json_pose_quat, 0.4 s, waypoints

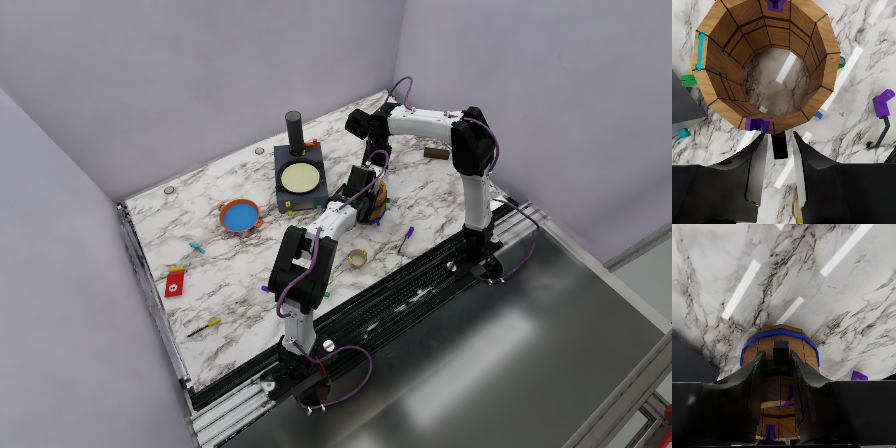R 363 -181 84, 15 -18 -97, -74 -67 1, 28. L 269 -70 88, 38 -59 -71, -84 -54 -1, 28. Camera -183 311 940, 45 -29 -85, -54 -84 0
{"right": {"position": [0.363, -0.181, 0.084], "rotation": [0.052, 0.909, -0.400, 0.104], "gripper": 0.028}, "left": {"position": [0.269, -0.070, 0.088], "rotation": [0.178, 0.813, -0.443, 0.333], "gripper": 0.028}}

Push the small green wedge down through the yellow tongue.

{"right": {"position": [0.367, -0.192, 0.092], "rotation": [0.059, 0.895, -0.426, 0.116]}, "left": {"position": [0.267, -0.062, 0.097], "rotation": [0.174, 0.823, -0.422, 0.338], "gripper": 0.029}}
